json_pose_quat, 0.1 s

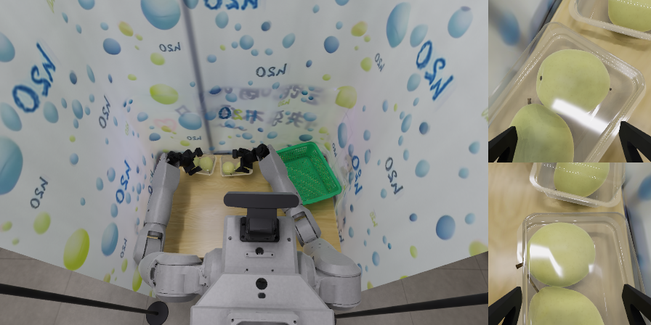R 656 101 87, 9 68 -72, 99 2 15, 84. L 648 323 89, 40 -43 -81, -86 -49 -16, 84. Camera -115 30 1343, 53 2 -85, 3 -100 -1
{"right": {"position": [0.656, 0.101, 0.087], "rotation": [0.212, -0.629, -0.682, -0.305], "gripper": 0.084}, "left": {"position": [0.648, 0.323, 0.089], "rotation": [0.083, 0.809, -0.499, 0.299], "gripper": 0.084}}

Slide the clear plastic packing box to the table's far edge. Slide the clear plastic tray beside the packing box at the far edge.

{"right": {"position": [0.666, 0.097, 0.083], "rotation": [0.208, -0.634, -0.680, -0.304]}, "left": {"position": [0.653, 0.322, 0.083], "rotation": [0.083, 0.812, -0.498, 0.293]}}
